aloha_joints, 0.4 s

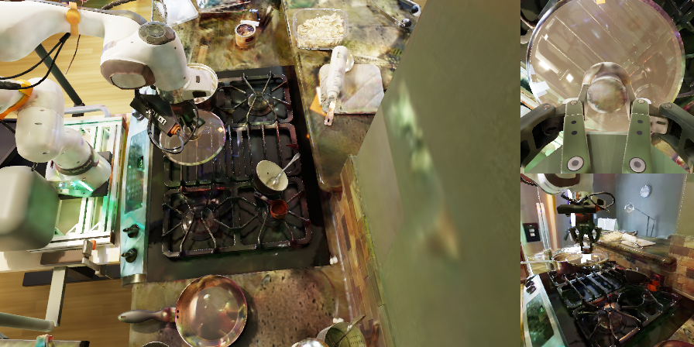R joints 7 -28 -11 -142 -7 115 -45, 402 -45 246, 1 -1 -100, 70 -71 2, 40. Camera 568 -634 1110, 2 45 -89, 100 -8 -1
[0.118, -0.497, -0.195, -2.478, -0.122, 2.015, -0.789, 0.45]

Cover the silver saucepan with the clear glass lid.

[0.245, -0.466, 0.031, -2.444, 0.003, 1.988, -0.470, 0.01]
